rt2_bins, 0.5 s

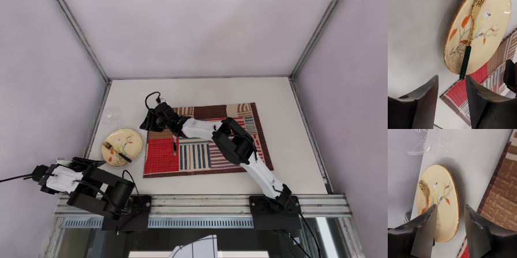R 348 257 85, 42 79 -44, 31 -58 -75, 35. L 144 424 91, 63 0 -78, 76 -23 61, 34. Camera -124 2 860, 51 3 -86, 0 -100 -3

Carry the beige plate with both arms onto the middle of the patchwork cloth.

0 127 129 124 127 130 128 151 133 129 120 131 123 132 152
